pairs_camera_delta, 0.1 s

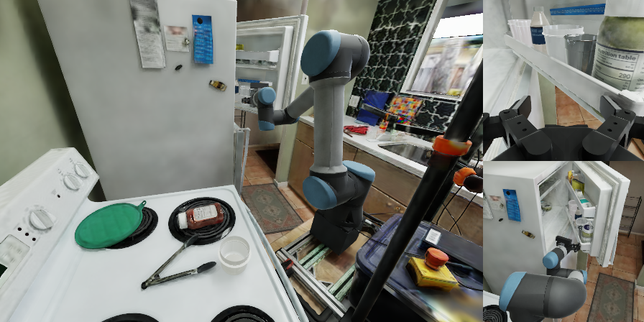R 66 -348 1138, -17 -19 97, 98 -2 17, 85. Camera 531, 6 -89 -45

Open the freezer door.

position x=+11 y=-5 z=+13 rotation rx=+0.4 ry=+1.8 rz=+1.1
